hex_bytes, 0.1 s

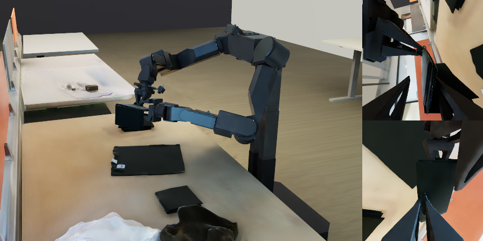R -195 588 1826, -27 82 -51, -39 -58 -72, 9. L -178 581 1760, -86 3 51, -8 98 -19, 51. Camera 802, 0 34 94, 100 0 0

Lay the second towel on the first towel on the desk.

800800800800800800FFF7D08037FB80980C7F97B6
